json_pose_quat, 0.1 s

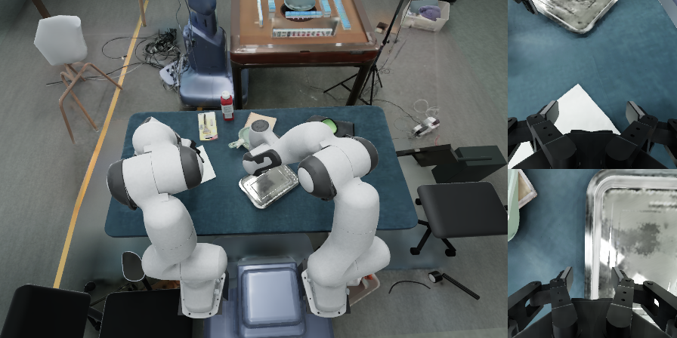R 489 15 47, 0 0 -100, -78 -63 0, 50. L 446 292 100, -15 -48 -86, -96 29 0, 85. Camera -157 41 1217, 48 0 -88, 0 -100 0
{"right": {"position": [0.489, 0.015, 0.047], "rotation": [0.002, -0.902, 0.431, -0.001], "gripper": 0.050}, "left": {"position": [0.446, 0.292, 0.100], "rotation": [0.211, 0.576, -0.775, 0.155], "gripper": 0.085}}

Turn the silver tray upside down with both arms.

{"right": {"position": [0.489, 0.016, 0.046], "rotation": [0.001, -0.901, 0.434, 0.000]}, "left": {"position": [0.447, 0.292, 0.100], "rotation": [0.208, 0.576, -0.775, 0.154]}}
